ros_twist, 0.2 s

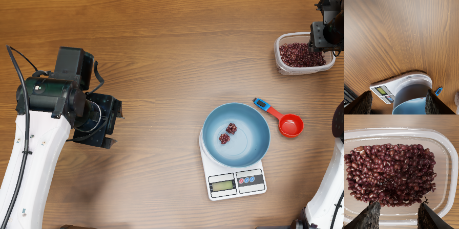R 480 -353 116, 16 1 -99, 1 -100 -1, 31. L 250 167 209, 8 -29 -95, 96 -25 15, 48. Camera 33 42 912, 33 0 -95, -4 -100 -1

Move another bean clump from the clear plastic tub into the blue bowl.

right_twist: {linear: {x: 0.036, y: 0.054, z: -0.052}, angular: {x: 0.01, y: 0.14, z: -0.40}}
right_gripper: {position: 0.032}
left_twist: {linear: {x: 0.000, y: 0.000, z: 0.000}, angular: {x: 0.00, y: 0.00, z: 0.00}}
left_gripper: {position: 0.048}
